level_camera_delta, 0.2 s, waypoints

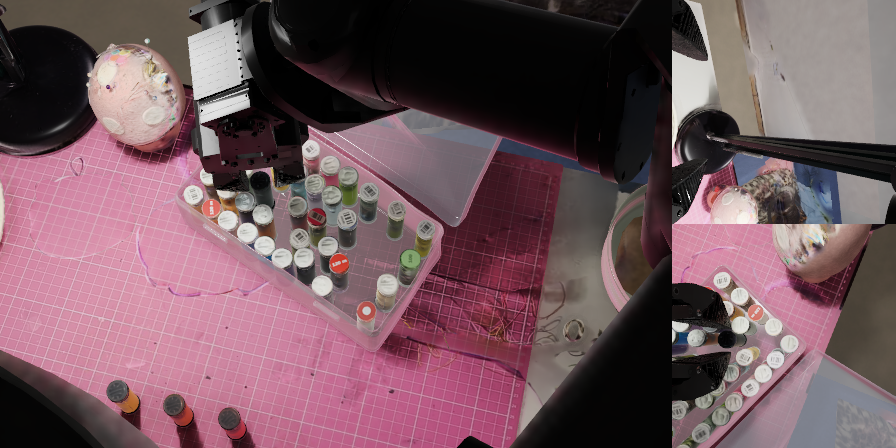R -82 800 379, -2 99 14, 99 0 14, 23. L -450 631 444, 38 59 71, 88 0 -47, 92. Camera 865, -1 92 39, 100 1 0

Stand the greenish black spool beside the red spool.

R500500500500500500483
